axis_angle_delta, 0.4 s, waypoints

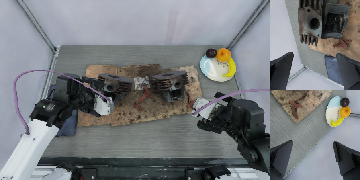R 246 -287 254, 72 12 -68, 66 -39 64, 87. L 332 197 230, 54 -46 -71, -74 15 -66, 87. Camera 38 21 842, 44 1 -90, 1 -100 -1

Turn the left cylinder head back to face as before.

right position: -0.1 0.0 -0.1; rotation: -0.30 -0.26 0.92 0.1
left position: -7.2 8.0 1.1; rotation: -0.13 0.08 0.99 30.7; gripper: 8.6
